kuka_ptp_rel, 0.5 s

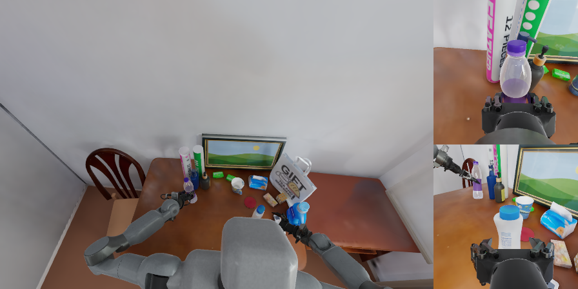R joints 25 -12 -100 110 55 13 -28, 364 -277 160, 52 67 -53, 79 -61 -1, 88. L joints 37 -23 21 -112 -90 19 -32, 514 244 141, 72 -20 -66, -9 -98 19, 57. Camera -43 56 1366, 63 2 -78, 7 -100 3

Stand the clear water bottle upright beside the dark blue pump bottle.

R: GRIP(89.4)
L: PTP_REL {A1 -2.59, A2 -4.15, A3 3.32, A4 15.09, A5 20.91, A6 -7.13, A7 16.02}
L: GRIP(40.8)
